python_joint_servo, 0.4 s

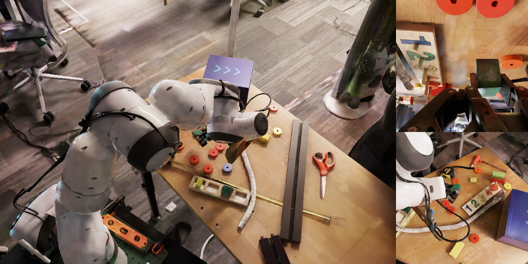R joints -36 20 22 -123 45 124 -133, 543 12 69, 6 68 -73, -100 7 -2, 27. Camera -150 -483 1135, 51 37 -78, 59 -81 0
arm.servo_j([-0.625, 0.346, 0.388, -2.153, 0.781, 2.162, -2.327])
arm.gripper.move(0.027)

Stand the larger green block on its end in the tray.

arm.servo_j([-0.580, 0.093, 0.379, -2.272, 0.483, 2.196, -2.121])
arm.gripper.move(0.000)
